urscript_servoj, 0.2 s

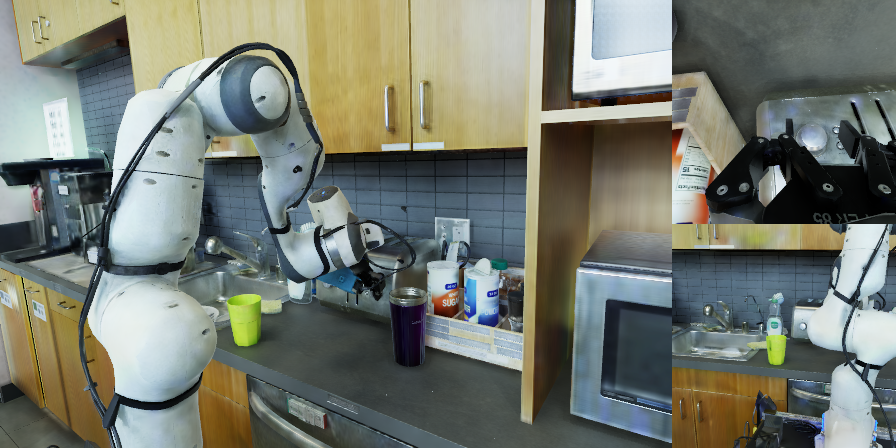R joints -8 12 11 -135 -37 182 42, 631 94 109, 57 8 -82, 4 99 12, 51. Camera -253 -549 488, 75 63 -17, 64 -77 -5
servoj([-0.1483, 0.2033, 0.1954, -2.3586, -0.6433, 3.1783, 0.7402])
rq_move(104)

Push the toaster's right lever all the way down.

servoj([-0.3073, 0.1202, 0.4437, -2.3448, -0.3828, 2.9668, 0.5242])
rq_move(226)
